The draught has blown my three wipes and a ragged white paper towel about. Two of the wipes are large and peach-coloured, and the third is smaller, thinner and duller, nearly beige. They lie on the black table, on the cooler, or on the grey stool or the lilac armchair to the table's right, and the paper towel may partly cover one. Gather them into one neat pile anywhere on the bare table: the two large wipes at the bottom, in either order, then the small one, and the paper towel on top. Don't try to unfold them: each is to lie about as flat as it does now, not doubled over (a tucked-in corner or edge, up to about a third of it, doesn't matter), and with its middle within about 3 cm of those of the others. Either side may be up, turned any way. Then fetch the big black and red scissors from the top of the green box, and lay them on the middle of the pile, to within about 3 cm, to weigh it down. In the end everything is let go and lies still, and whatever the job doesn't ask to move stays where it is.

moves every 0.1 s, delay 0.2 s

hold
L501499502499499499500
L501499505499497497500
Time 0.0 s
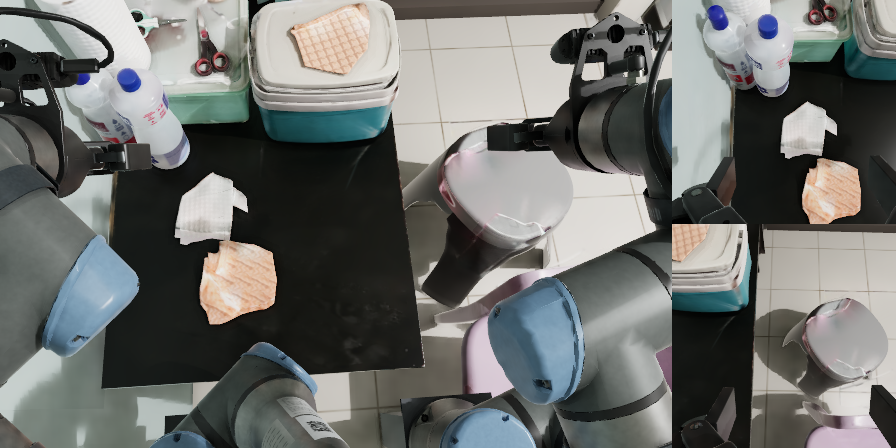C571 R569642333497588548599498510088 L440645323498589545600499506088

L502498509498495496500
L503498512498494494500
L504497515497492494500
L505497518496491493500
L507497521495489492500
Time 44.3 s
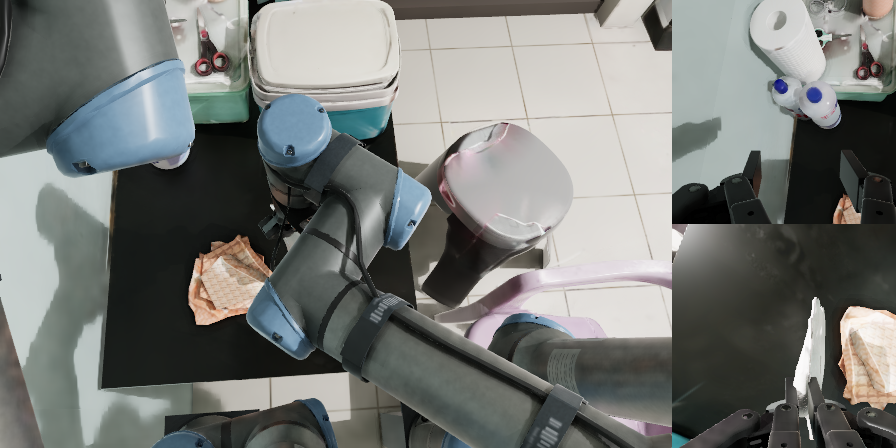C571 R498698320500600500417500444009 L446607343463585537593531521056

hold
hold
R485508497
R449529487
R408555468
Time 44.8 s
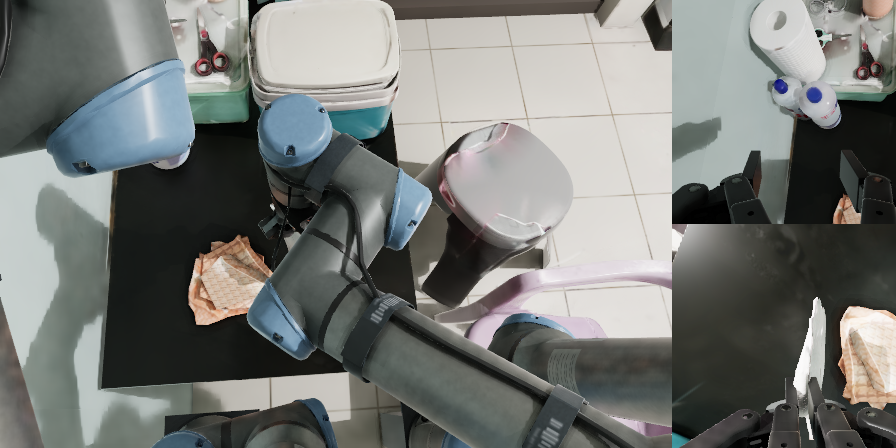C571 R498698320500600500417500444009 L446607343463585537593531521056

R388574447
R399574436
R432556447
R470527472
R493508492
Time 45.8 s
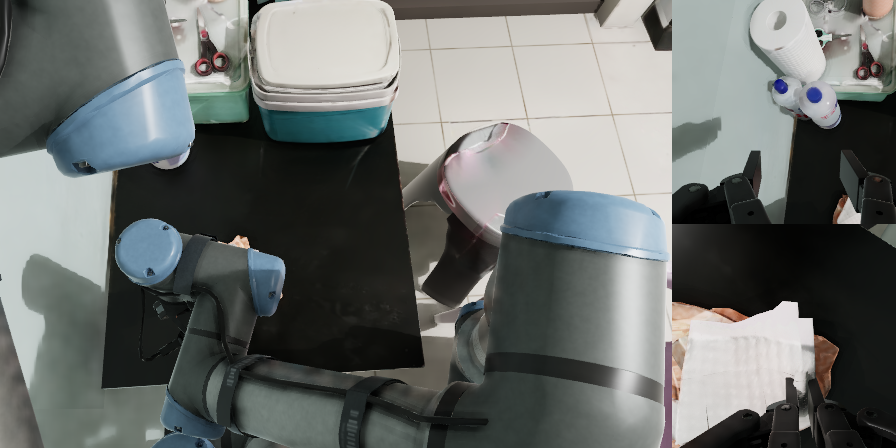C571 R455728296500600500417500444009 L446607343463585537593531521056

R498500499500500500540
R498494499500500500540
R498488499500500500535
R497483499500500500523
R497486499500500500510
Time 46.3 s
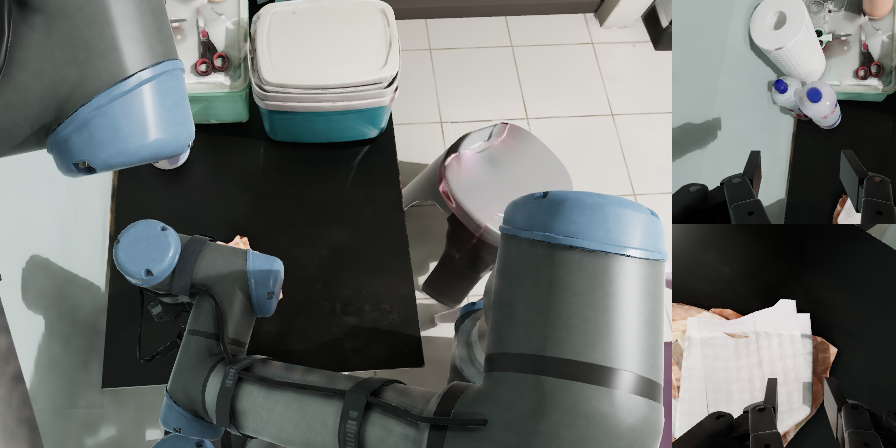C571 R454727296500600500417500444040 L446607343463585537593531521056

R498492500
R499497500
R499498500
R499498500
hold
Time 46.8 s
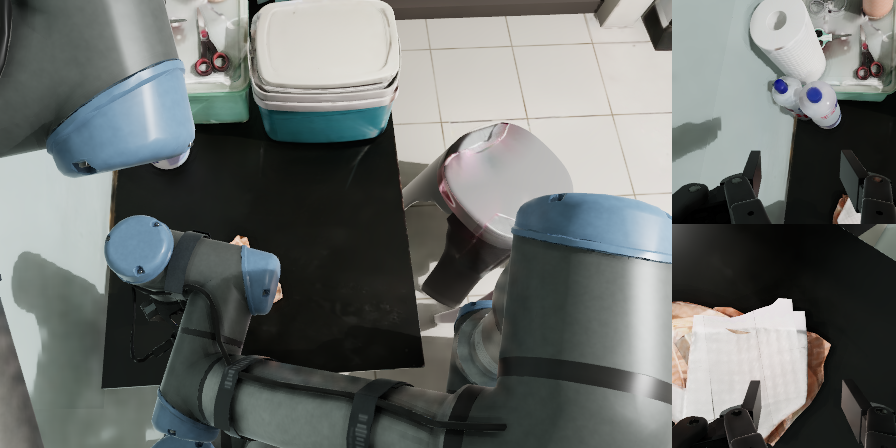C571 R454723296501600500417500444056 L446607343463585537593531521056

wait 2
R504499504
R514495515500504500500
R531491530500510500500
R550486543500516500500
R567483551500521500500
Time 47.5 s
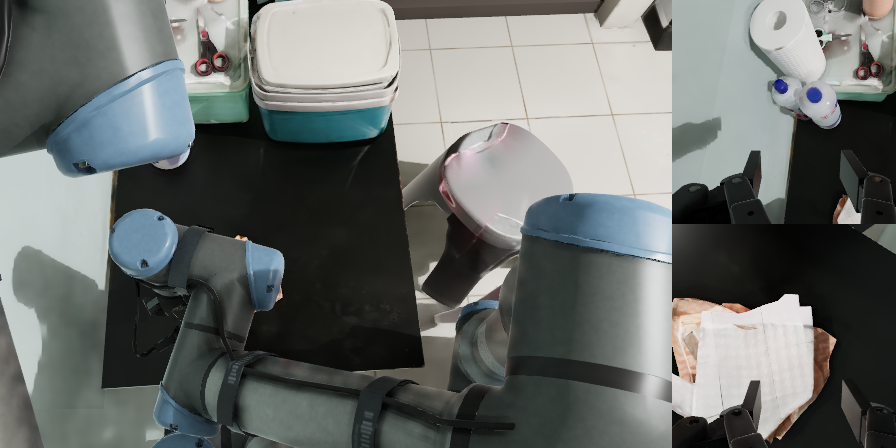C571 R456722299500600500416500446056 L446607343463585537593531521056

R583480555500525500500
R597479553500528500500
R610478547500530500500
R618478536500532500500
R623480523500533500500
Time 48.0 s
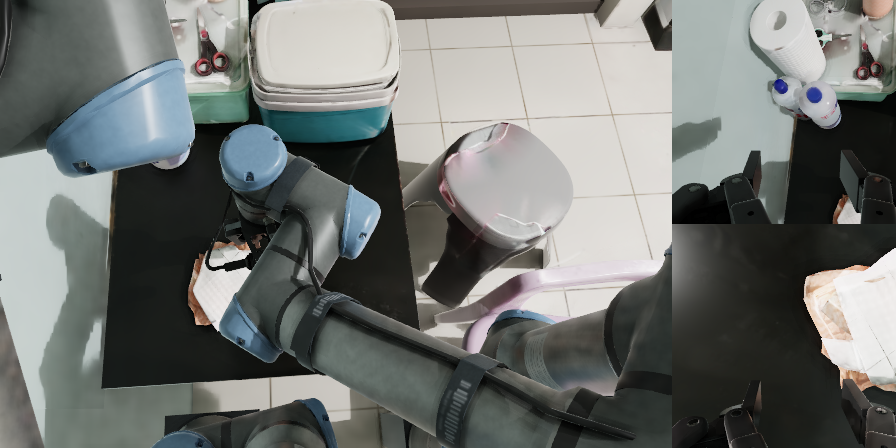C571 R486714320500600500403500476056 L446607343463585537593531521056

R622482509500533500500
R618484496499533500500
R610487484499532500500
R600489474500530500500
R586492468500527500500
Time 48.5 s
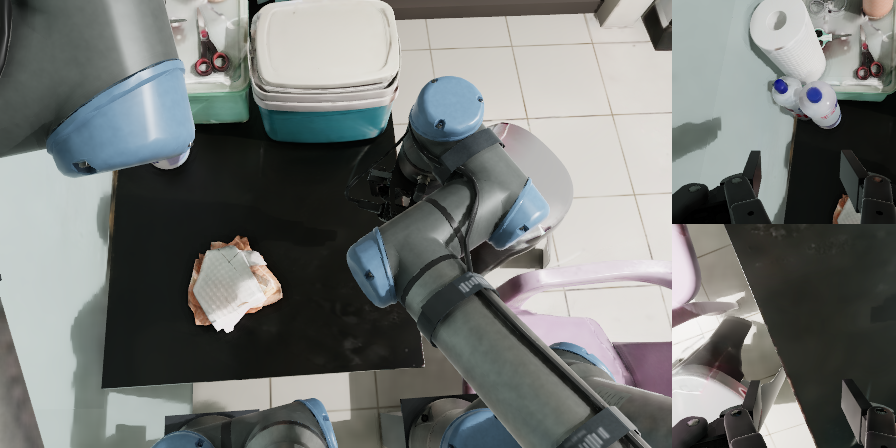C571 R545704330500600500405500532056 L446607343463585537593531521056

R571494466500523499500
R556496468499519500500
R540498474500514500500
R524499483500509500500
R510501492500504500500
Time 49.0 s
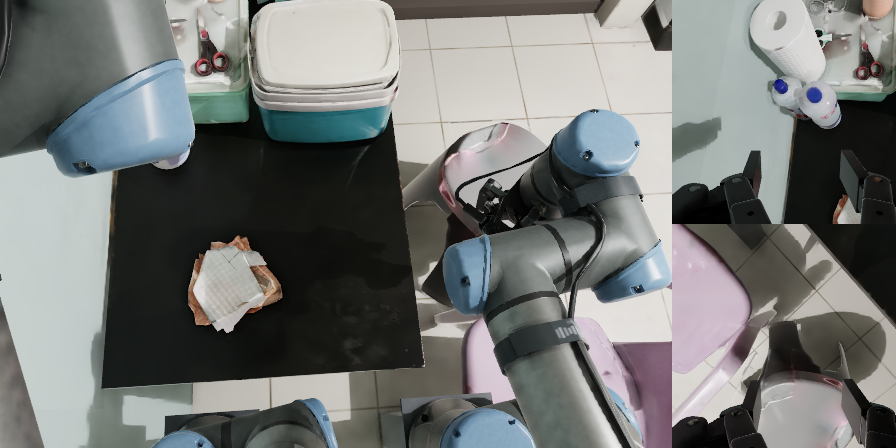C571 R580700318500600500424500565056 L446607343463585537593531521056

R503501497
R501502499
hold
hold
hold
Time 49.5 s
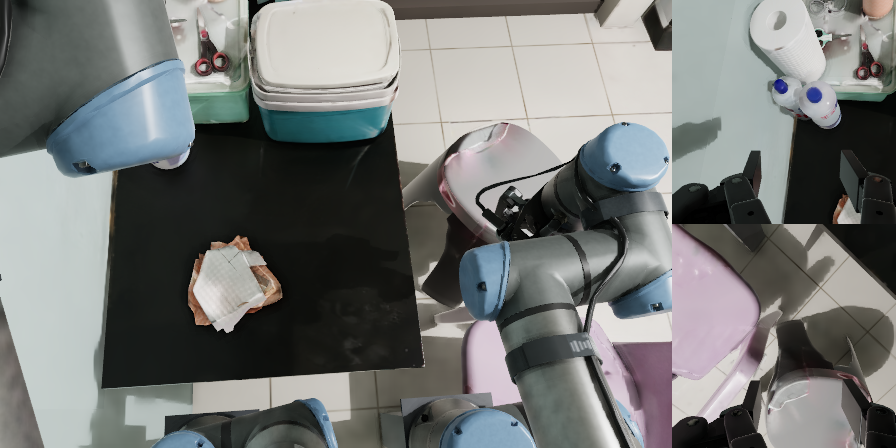C571 R584700315500600500428499569056 L446607343463585537593531521056

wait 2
L500504507499500499500
L500518526498500496500
L501539553497499493500
L501562577496499490500
L503582591495498489500
L505600596494498487500
L508614593494498486500
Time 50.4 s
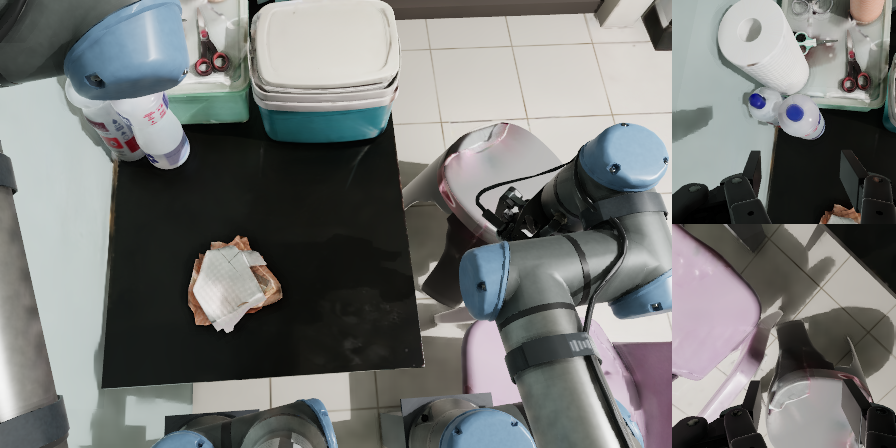C571 R584700314500600500428500569056 L445619359469589534595525521056

L510620584494498486500
L512619570494497487500
L513609554493497489500
L512588538494497492500
L508556523497498495500
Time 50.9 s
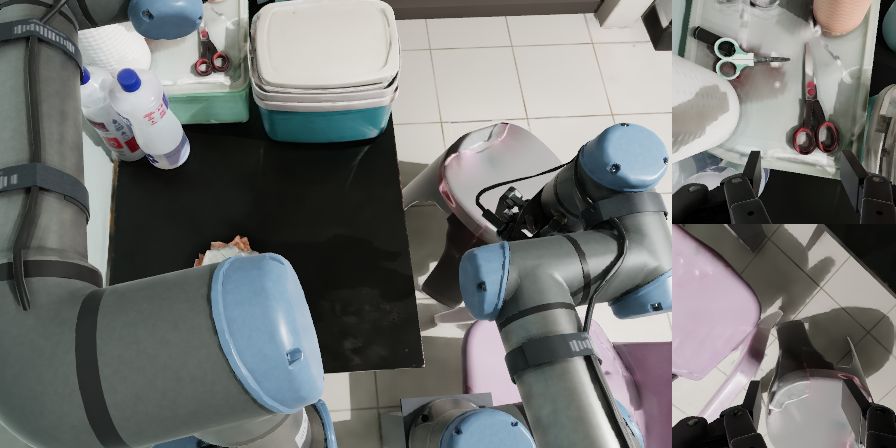C571 R584700314500600500428500569056 L449675401489596524597505523056

L503524510
L501506502
hold
hold
hold
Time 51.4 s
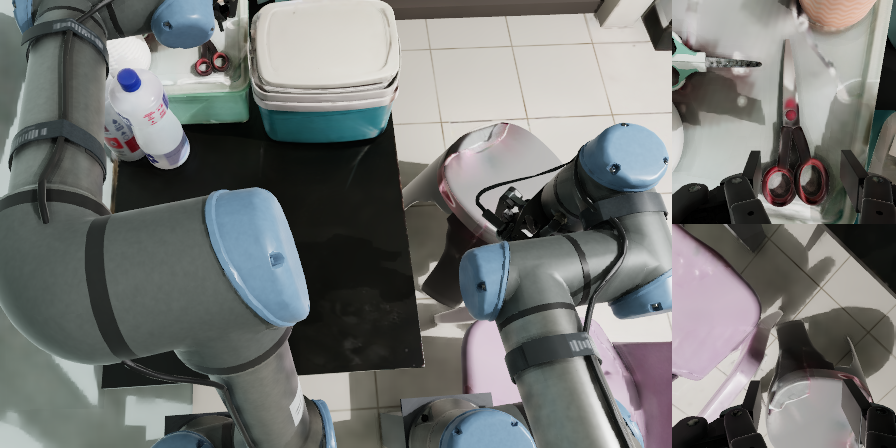C571 R584700314500600500428500569056 L452693409495598520597500525056

hold
L498507501
L498512502
L497517502500499500500
L498515502
L498514502499498500500
L498513502
L498512501
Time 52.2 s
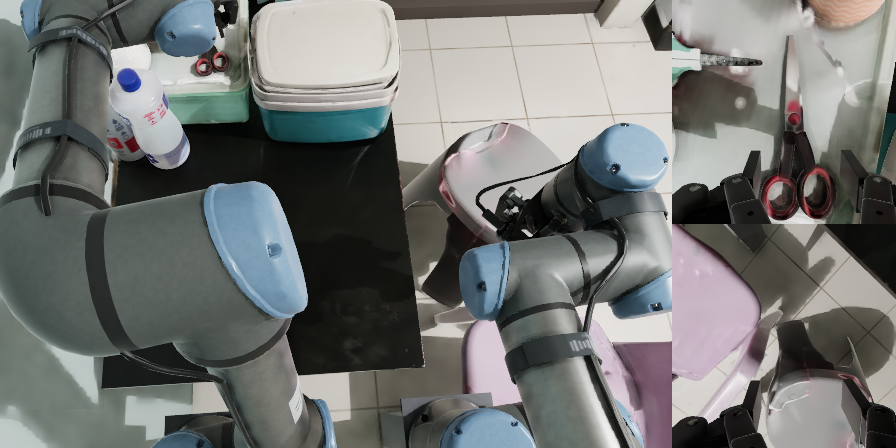C571 R584700314500600500428500569056 L451699410495598520597500526056

L498510501500499500500
L498510501
L498509501
L499507501
L499506500
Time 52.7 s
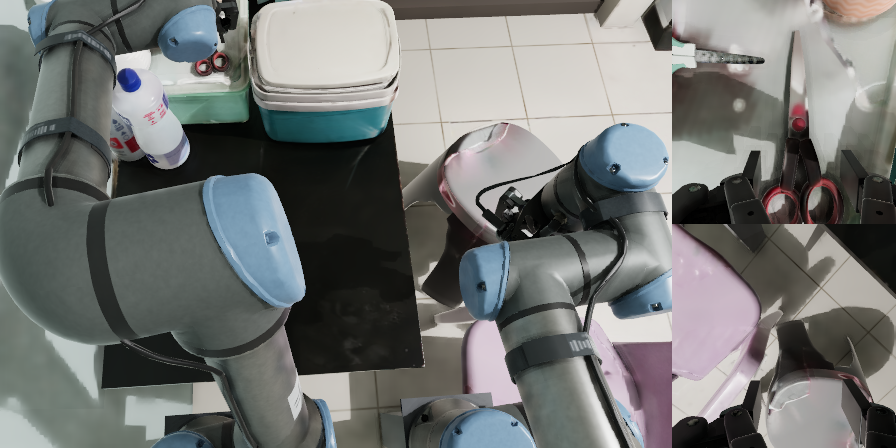C571 R584700314500600500428500569056 L450703411494598520596500527056

L500506500
L500507500
L500506500
L500506500
L500505500
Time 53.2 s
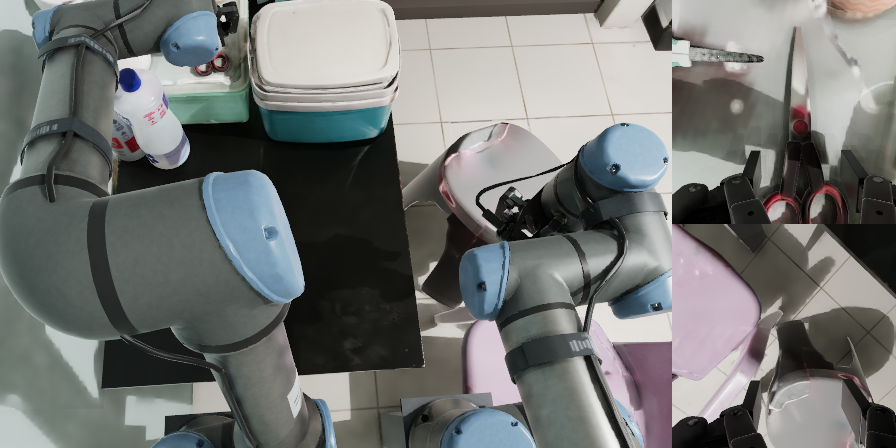C571 R584700314500600500428500569056 L450706411494598520596500527056

L500505500
L500504500
L500503500
hold
L500501500500499500460
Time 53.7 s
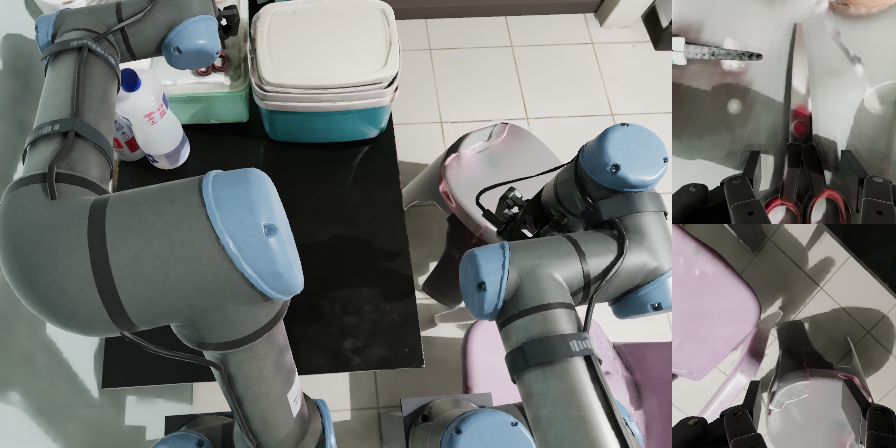C571 R584700314500600500428500569056 L450707411494598520596500527056

L500501500500499500460
L500501500500500500460
L500501500500500500460
L500501499500500500471
L500501499500500500471
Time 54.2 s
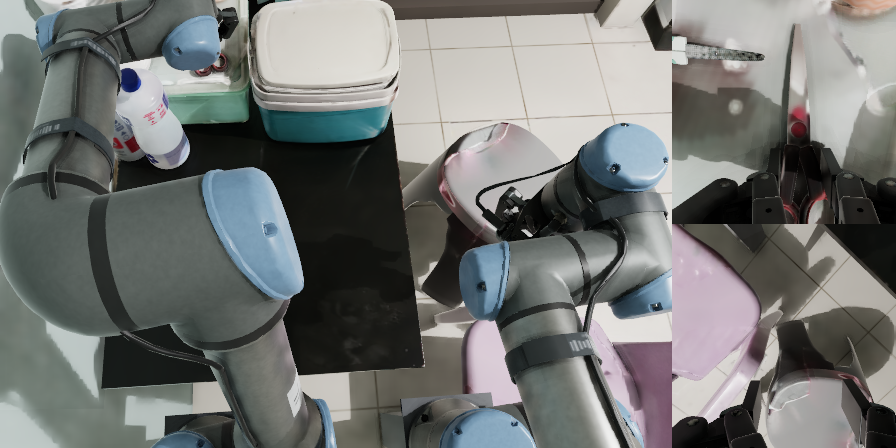C571 R584700314500600500428500569056 L450708411494598520596500528030

L500496499500500500471
L500491499
L500492499
L500493501
L500496501
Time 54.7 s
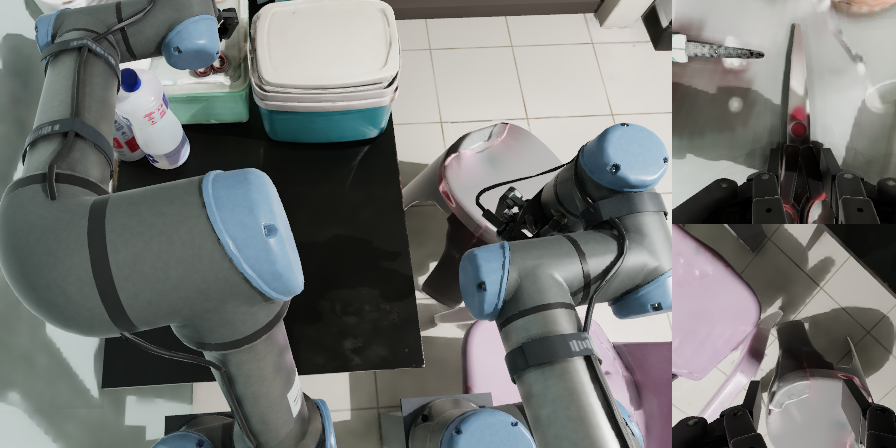C571 R584700314500600500428500569056 L450707410494598519596500528030

L500496501
L500497501
hold
hold
hold
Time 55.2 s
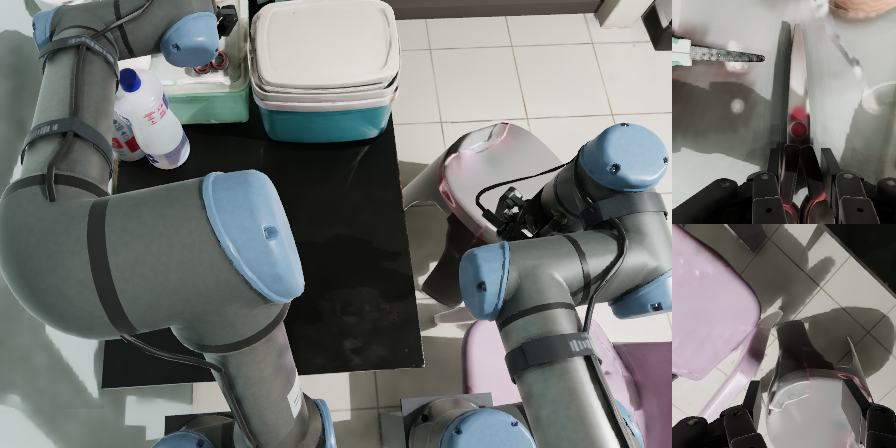C571 R584700314500600500428500569056 L450706411494598520596500528030

hold
L502492489499497499490
L506473460496490497490
L513451420492481495490
L518439389489475493490
L521441376488473494490
L520455387489475495490
